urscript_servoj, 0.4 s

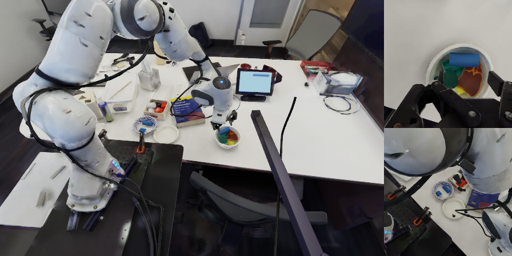R joints -29 49 -22 -112 70 163 42, 352 -512 110, 20 -16 -97, 44 -87 24, 73. Camera -322 -387 850, 66 5 -75, 8 -100 0
servoj([-0.5134, 0.8486, -0.3835, -1.9489, 1.2282, 2.8390, 0.7357])
rq_move(43)

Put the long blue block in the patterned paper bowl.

servoj([-0.5209, 0.9271, -0.3692, -1.8728, 1.2447, 2.8501, 0.7576])
rq_move(44)
